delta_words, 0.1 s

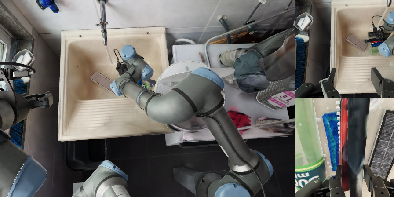R -22 1165 485, 13 99 0, -26 3 97, 36. L -300 550 160, -4 87 48, 100 1 6, 55. Camera 980, 4 96 27, 100 -4 0

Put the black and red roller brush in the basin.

R right 5 down 15 away 3 cw 1 tipright 1 close 36 L right 0 open 1
